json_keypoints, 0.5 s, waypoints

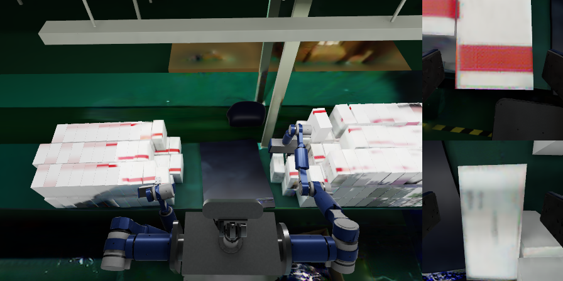R 587 -318 157, 11 -1 -99, -6 -100 0, 86. L 343 313 270, 50 6 -86, 13 -99 0, 86. Camera -190 38 1449, 57 2 -82, 1 -100 -2
{"right": {"points": [573.4, -317.0, 275.9, 589.9, -265.2, 156.5, 583.1, -371.0, 156.7]}, "left": {"points": [283.1, 305.0, 373.8, 350.2, 260.1, 270.4, 336.1, 365.2, 270.0]}}

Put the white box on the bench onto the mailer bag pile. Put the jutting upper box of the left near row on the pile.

{"right": {"points": [574.6, -318.7, 230.4, 589.9, -286.5, 111.1, 585.6, -352.8, 111.2]}, "left": {"points": [283.3, 304.8, 339.4, 347.6, 279.9, 235.8, 338.8, 345.5, 235.7]}}
